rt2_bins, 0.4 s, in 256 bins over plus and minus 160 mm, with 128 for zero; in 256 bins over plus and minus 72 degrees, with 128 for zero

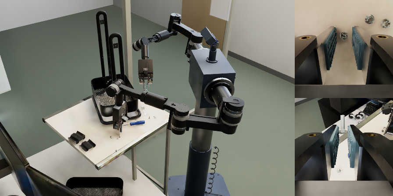R 377 -39 208, 5 81 -58, 100 -7 -1, 11. L 559 103 16, 6 -4 -100, 46 89 -1, 20. Camera 539 1559 1251, -9 -82 -56, -99 10 0

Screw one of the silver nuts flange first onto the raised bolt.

0 128 128 128 128 128 128 255 128 128 128 128 128 128 255
